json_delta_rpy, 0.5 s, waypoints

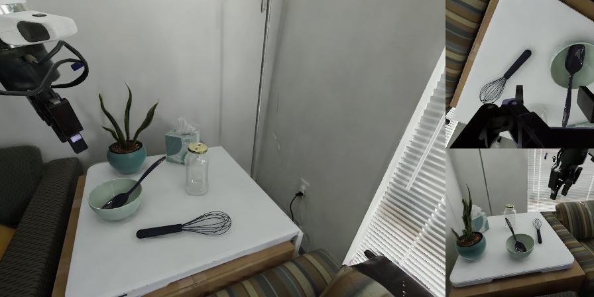R 502 81 315, 23 -5 -97, 12 99 -2, 63. Camera 330 -350 508, 77 46 -45, 53 -84 6

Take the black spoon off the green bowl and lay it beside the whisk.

{"arm": {"position": {"x": 56.0, "y": 23.7, "z": -50.0}, "rotation": {"roll": -0.3, "pitch": -0.9, "yaw": -1.1}, "grip": 0.66}}
